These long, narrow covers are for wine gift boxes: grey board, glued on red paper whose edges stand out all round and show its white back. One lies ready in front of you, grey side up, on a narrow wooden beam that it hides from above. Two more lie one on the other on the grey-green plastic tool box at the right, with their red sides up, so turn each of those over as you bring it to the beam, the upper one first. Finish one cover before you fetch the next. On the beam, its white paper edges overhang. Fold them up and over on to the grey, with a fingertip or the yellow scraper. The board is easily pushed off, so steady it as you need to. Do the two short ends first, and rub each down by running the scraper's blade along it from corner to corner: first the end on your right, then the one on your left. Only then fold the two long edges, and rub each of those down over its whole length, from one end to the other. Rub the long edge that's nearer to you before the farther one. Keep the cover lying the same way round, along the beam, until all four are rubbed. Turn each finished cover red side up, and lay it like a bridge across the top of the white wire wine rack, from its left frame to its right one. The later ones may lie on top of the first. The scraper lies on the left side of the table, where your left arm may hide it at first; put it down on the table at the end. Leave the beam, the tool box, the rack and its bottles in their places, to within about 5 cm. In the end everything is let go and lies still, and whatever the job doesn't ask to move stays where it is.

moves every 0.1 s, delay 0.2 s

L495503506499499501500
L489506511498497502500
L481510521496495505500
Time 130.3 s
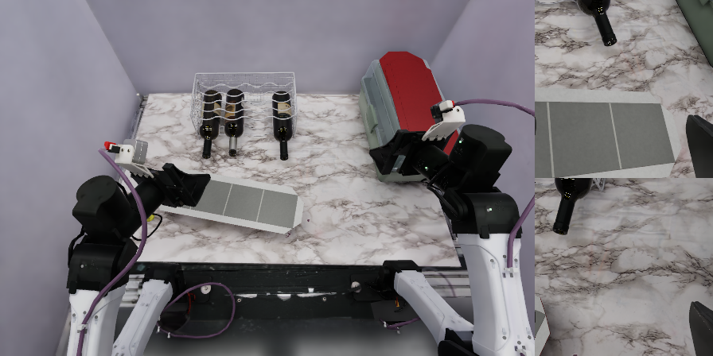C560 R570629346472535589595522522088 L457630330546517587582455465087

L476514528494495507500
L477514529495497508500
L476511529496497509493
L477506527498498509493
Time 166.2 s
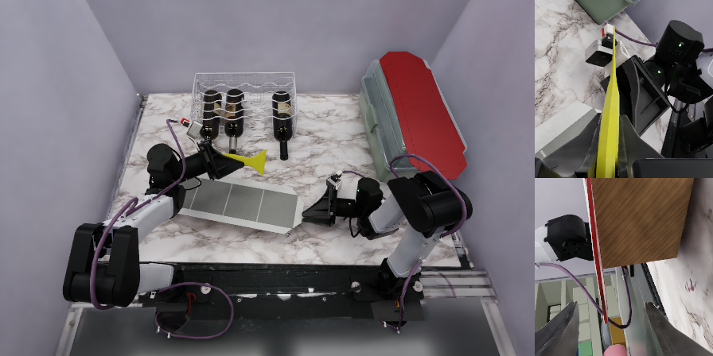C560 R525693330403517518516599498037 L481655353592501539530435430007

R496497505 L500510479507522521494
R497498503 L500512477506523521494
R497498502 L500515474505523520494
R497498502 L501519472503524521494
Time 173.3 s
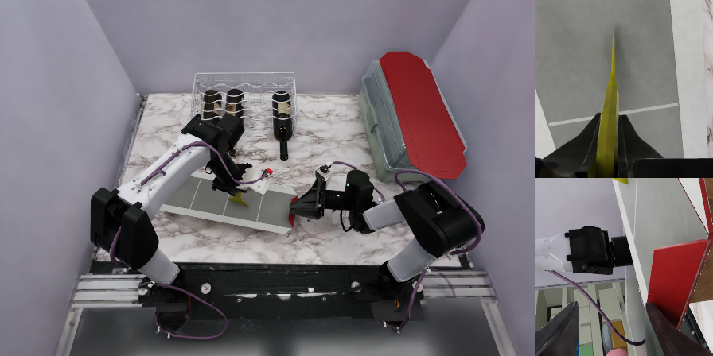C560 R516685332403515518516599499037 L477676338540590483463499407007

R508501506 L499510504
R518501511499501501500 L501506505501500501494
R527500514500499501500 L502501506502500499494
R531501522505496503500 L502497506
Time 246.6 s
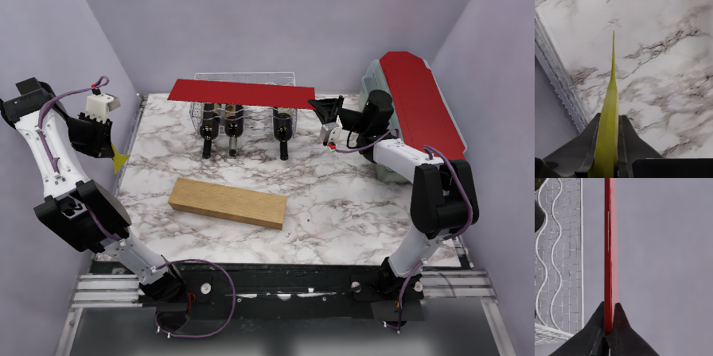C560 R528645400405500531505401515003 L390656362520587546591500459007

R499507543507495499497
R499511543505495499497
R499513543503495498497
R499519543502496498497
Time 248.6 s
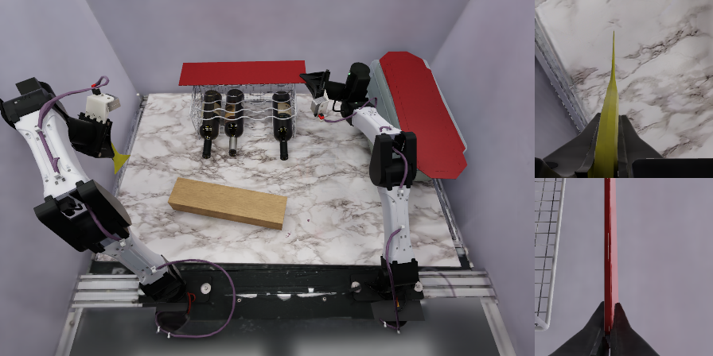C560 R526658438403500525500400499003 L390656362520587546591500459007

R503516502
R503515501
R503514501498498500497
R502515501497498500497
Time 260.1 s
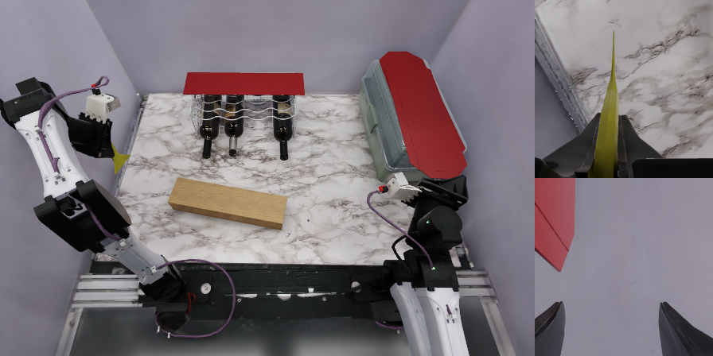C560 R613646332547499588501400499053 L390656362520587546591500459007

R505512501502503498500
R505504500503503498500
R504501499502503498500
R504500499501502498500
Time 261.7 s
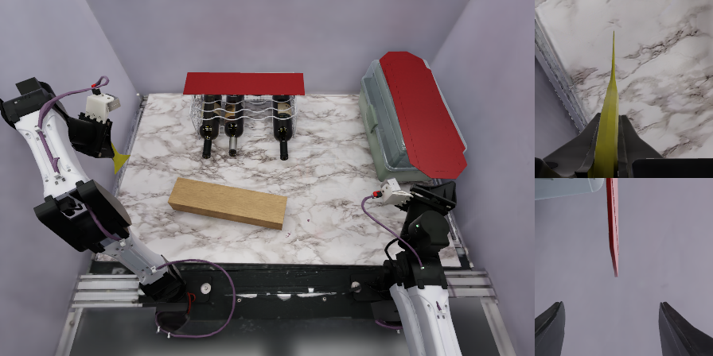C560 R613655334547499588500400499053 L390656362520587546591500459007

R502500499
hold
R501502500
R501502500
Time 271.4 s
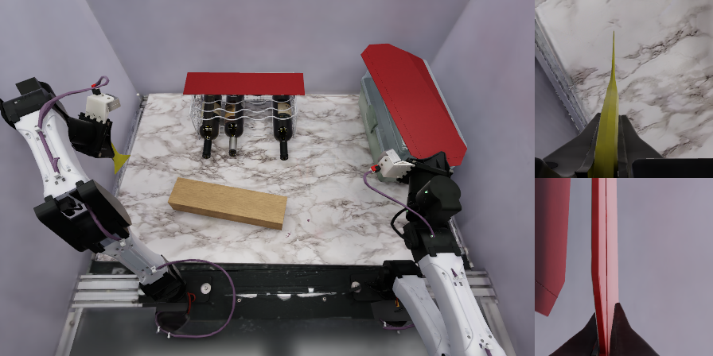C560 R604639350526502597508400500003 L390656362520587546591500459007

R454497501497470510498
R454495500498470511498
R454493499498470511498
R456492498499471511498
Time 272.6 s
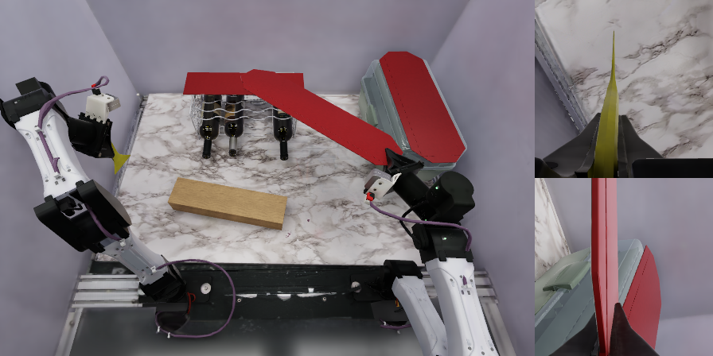C560 R569638350447507584525406524003 L390656362520587546591500459007

R469484494502479508498
R480486495491486518498
R487489495478492528498
R492492496462495540498
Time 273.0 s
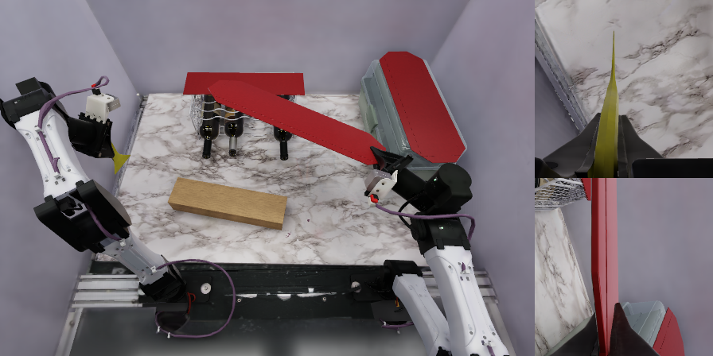C560 R560637350431503572529409531003 L390656362520587546591500459007

R495493496452498548498
R498497497443499554498
R498502497438499558498
R497503496436499560498
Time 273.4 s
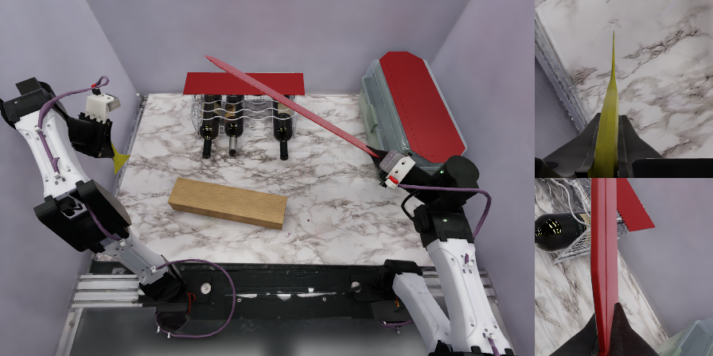C560 R559633349428500569557443560003 L390656362520587546591500459007

R495501495435498560498
R495498494437498559498
R495493494439498558498
R495492494448498551498
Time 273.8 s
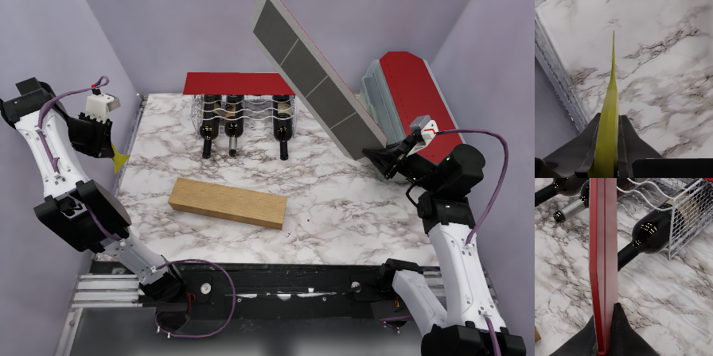C560 R559636351428502570568523569003 L390656362520587546591500459007

R495492495455498544498
R492498493468496529498
R489505492478493518498
R482517489483487509498
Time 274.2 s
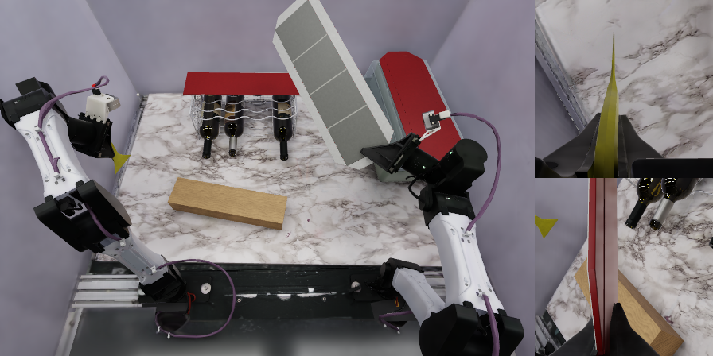C560 R558634350427501569544577546003 L390656362520587546591500459007

R476525487484482505498
R470532485484478504498
R467535482483475503498
R468536480483475503498
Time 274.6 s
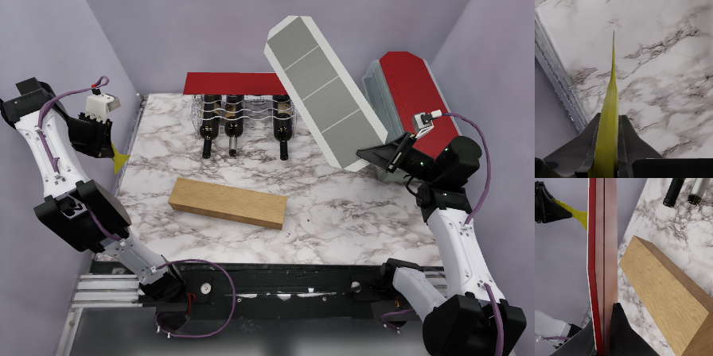C560 R553637349420504559533586539003 L390656362520587546591500459007

R469537479482475502498
R470536478483475502498
R470536477484475502498
R470533476485474502498
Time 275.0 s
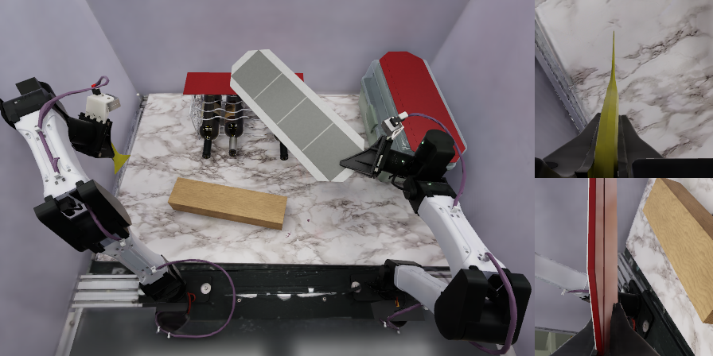C560 R544646346408509539522593531003 L390656362520587546591500459007

R470531475486474502498
R471529474486473503498
R472525474486473503498
R473522474487472504498
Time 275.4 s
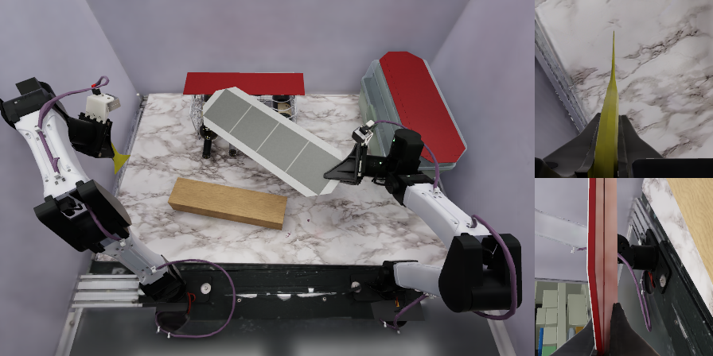C560 R534657342402512517516597519003 L390656362520587546591500459007

R474520473487472505498
R474521472486472506498
R476522470485472507498
R481523474487477507498
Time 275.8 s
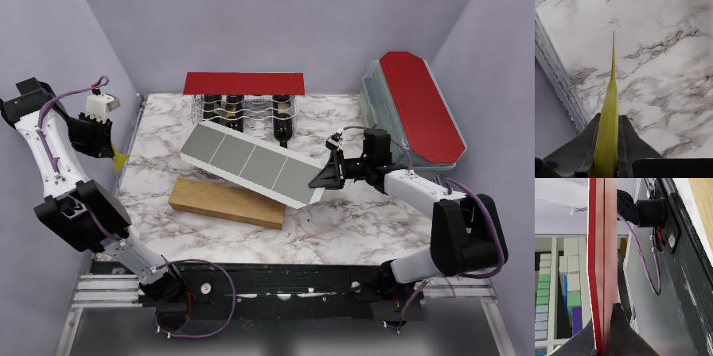C560 R525666340401513494512599510003 L390656362520587546591500459007

R487521477490483507498
R493516480492487507498
R495511482495490508498
R498507481494490507498
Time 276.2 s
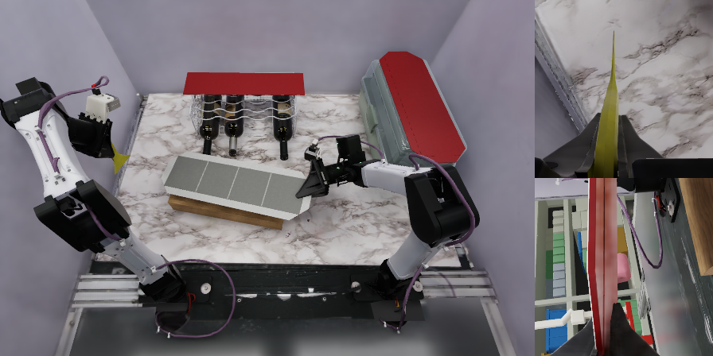C560 R518675338403512480512599504003 L390656362520587546591500459007

R499507480493491507498
R501506481493491506498
R502507480493492506498
R502507480493492505498
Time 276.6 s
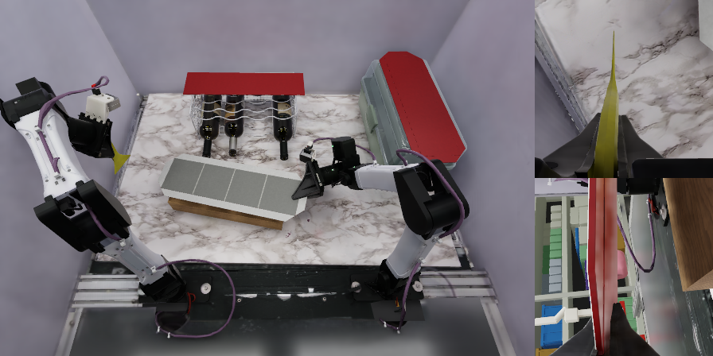C560 R516679338403510479509599505003 L390656362520587546591500459007

R502507479493492504498
R502507480493492504498
R502506480494492504498
R504505480493492503498
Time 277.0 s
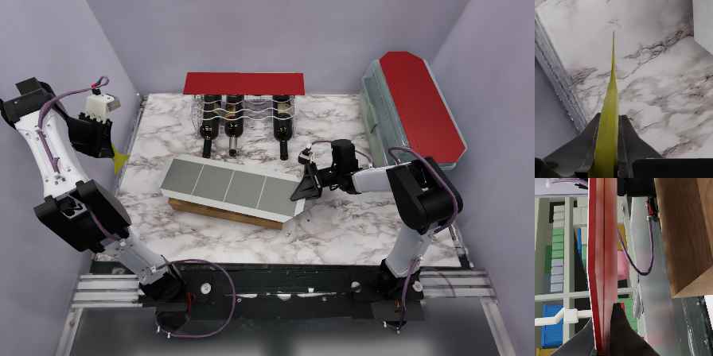C560 R515681339403509479508600505003 L390656362520587546591500459007

R504503480493492503498
R504501480494492502498
R505501480494492502498
R505502479493492502498
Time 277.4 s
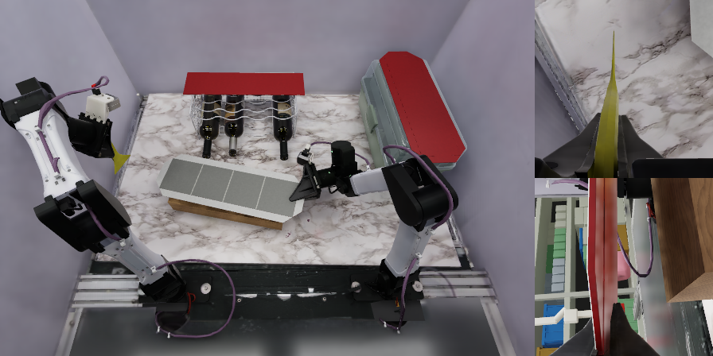C560 R515682339403507479506600505003 L390656362520587546591500459007

R505502479493492502498
R505502480493492501498
R504501486495494501498
R503500492497496501498
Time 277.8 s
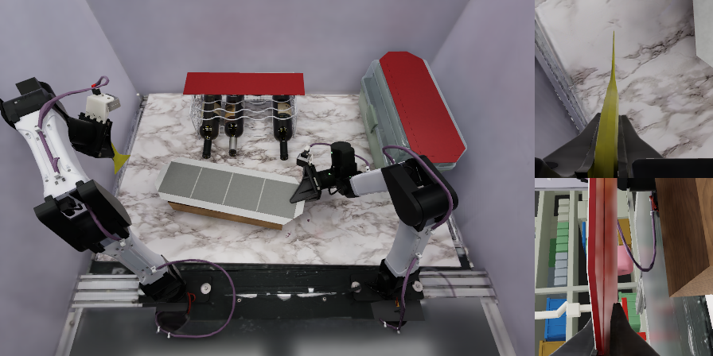C560 R515682335403506475505600502003 L390656362520587546591500459007

R502500498
hold
hold
hold
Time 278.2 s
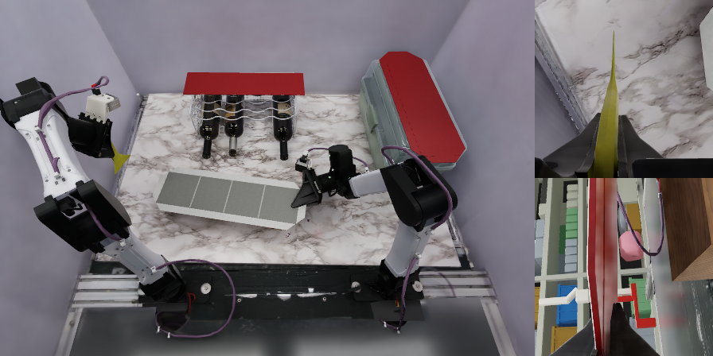C560 R516683333404505472505600499003 L390656362520587546591500459007

R500498501
R500498501
R500497501
R500498501
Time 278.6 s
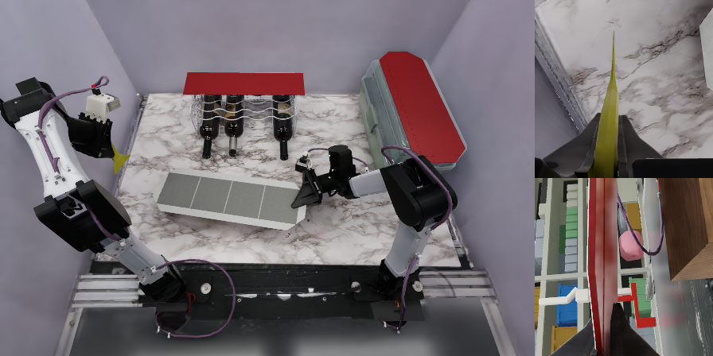C560 R516683333404505472505600499003 L390656362520587546591500459007

R500497501
R500497501
R500497501
R500497501
R500498501
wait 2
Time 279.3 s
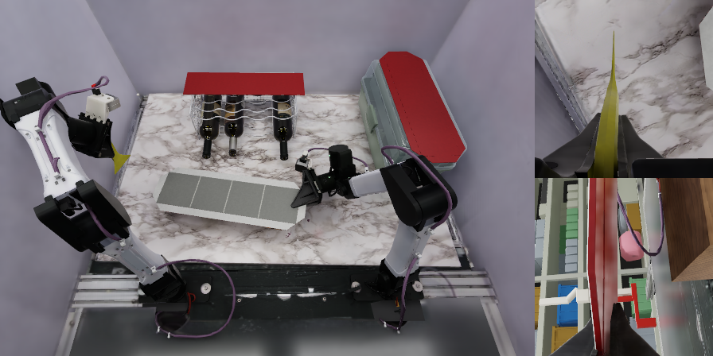C560 R516683333404505472505600499003 L390656362520587546591500459007

hold
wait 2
R501504499500500501498 L506500499500503500494
R501508499500501501498 L512500497500506500494
R501518498500502502498 L526501494500513500494
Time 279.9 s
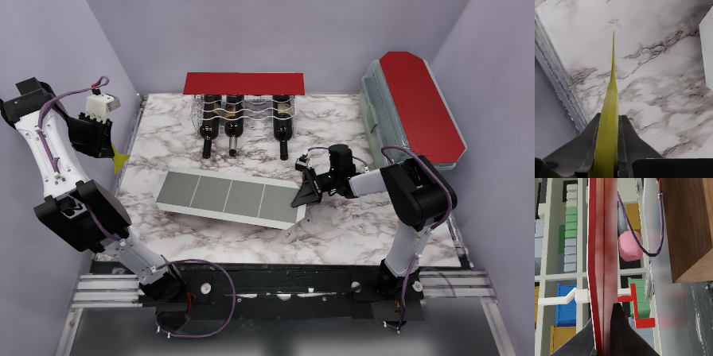C560 R516682334404504472505600500003 L390656362520587546591500459007

R502526496500502502498 L539501490500519500494
R502526495 L550498487501524500494
R501519497 L554493485502526500494
R500508498 L542492487503521500494
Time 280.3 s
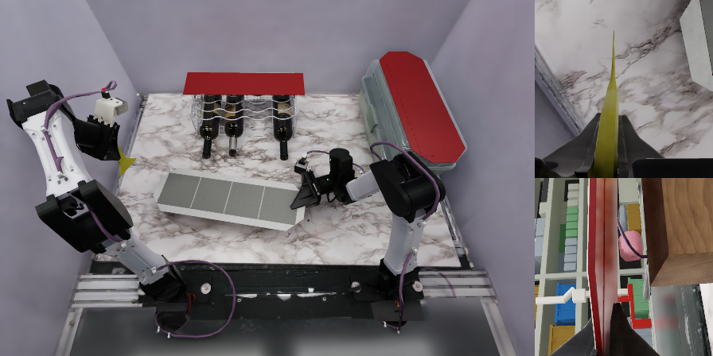C560 R516690334404502471503600500003 L398658360526588541586499448007

R501508497 L542495487502522499494
R501510497499503499498 L544498487501523499494
R501511498498503499498 L539500488500520499494
R500510498498504499498 L543499486500521499494
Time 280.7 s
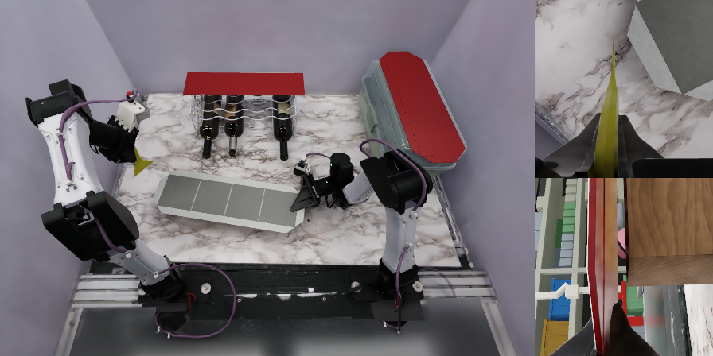C560 R516691334405501470501600502003 L410657357533587536573501432007

R500507498497504498498 L543497485501522499494
R500505498496504498498 L537498486501519498494
R500504498496504498498 L542498485501521498494
R500504498496504498498 L543498484500521498494
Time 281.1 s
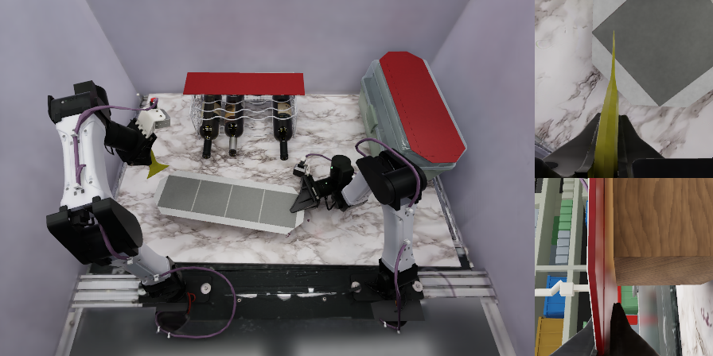C560 R516692334405501470500600503003 L422657355539587529558501418007

R500505498497505498498 L538499485500518498494
R499504500497505498498 L541498484500520498494
R498504502497505498498 L541499483500521498494
R497503505498505498498 L535499484500518498494
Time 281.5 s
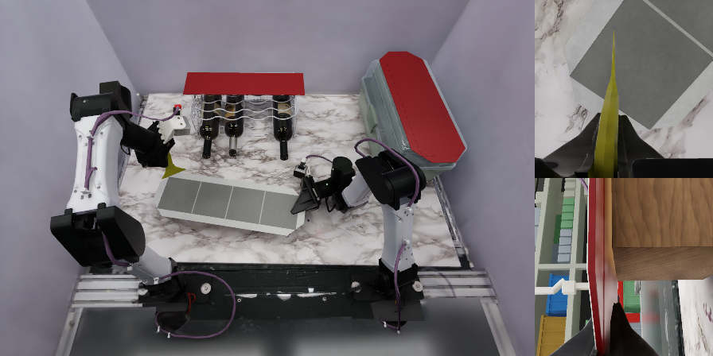C560 R516693332405500469500600502003 L433657353544587522542501409007

R497503506498505498498 L540499483499520498494
R497503506498505498498 L541499482499521498494
R497503506498504498498 L535499484499518499494
R497503505498504498498 L539500482499520498494
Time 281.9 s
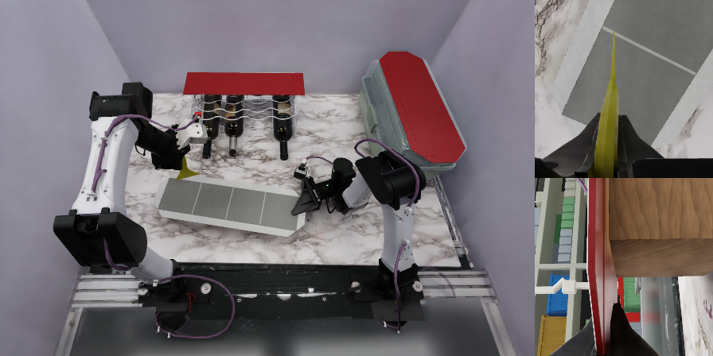C560 R517693332405500469500600502003 L444657350547587513524502403007

R497502505499504498498 L539500482499520498494
R497502505499504499498 L534500484499518498494
R497502505499503499498 L538500483498520499494
R497502505499503499498 L538501483498520499494
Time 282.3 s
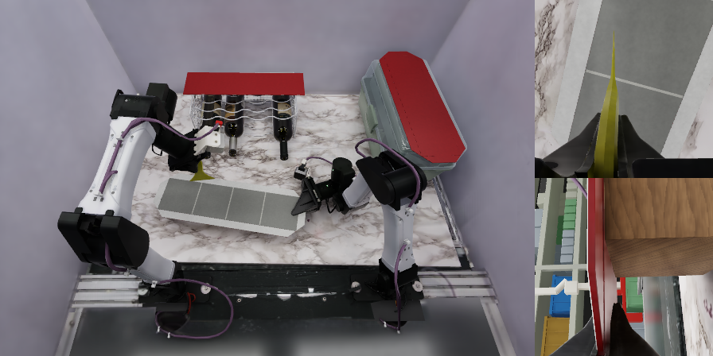C560 R517693332405501470501600501003 L456657347549587504504502400007

R498502505499503499498 L533501486498517499494
R498502505499503499498 L537501487498519499494
R498502505499503499498 L538501489499520499494
R497502504500503499498 L532499492499517499494
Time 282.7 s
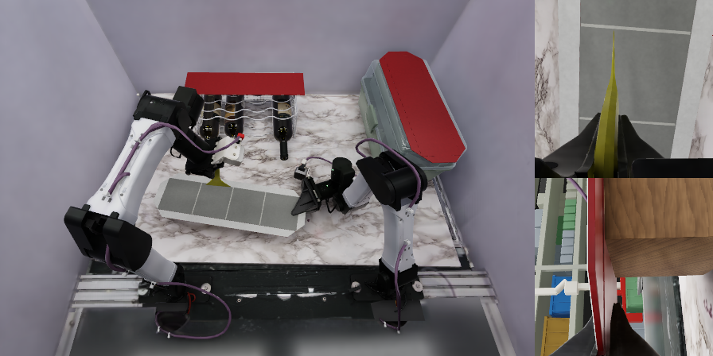C560 R517693332405501470501600501003 L466658343549587495486502401007

R498502504 L530507491499517499494
R498502503 L524513492499514499494
R499502503 L518513494499511499494
R498502503 L514519494498508499494
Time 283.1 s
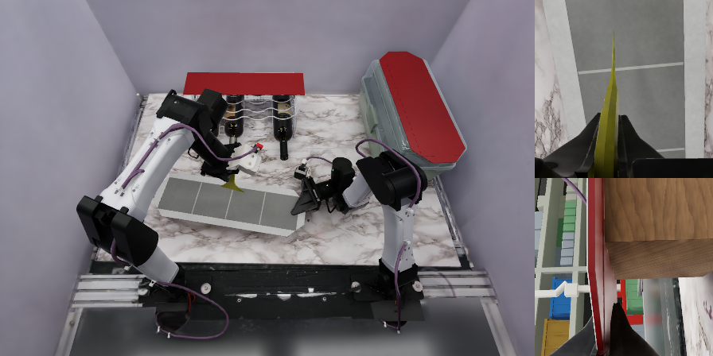C560 R516693332405501470501600500003 L475659341547587487471502404007

R498502503 L508522497498505499494
R498502503 L505524499498503499494
R499502503 L506520499499503498494
R499501503 L506515500500503498494
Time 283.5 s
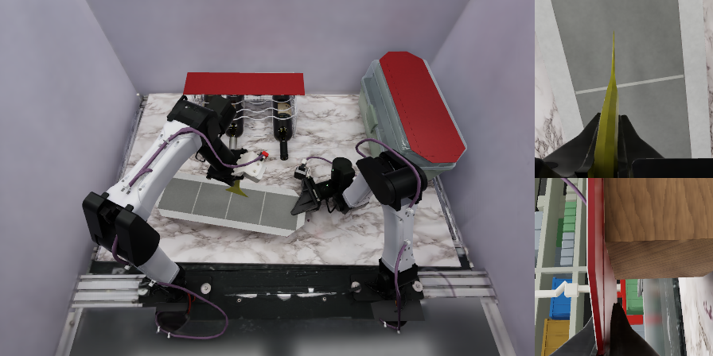C560 R516693332405501470501600500003 L477665339545588483466500406007

R498502503 L506510499500503498494
R498502503 L506509498500502498494
R498502503 L505509497500502498494
R499502503 L504511496
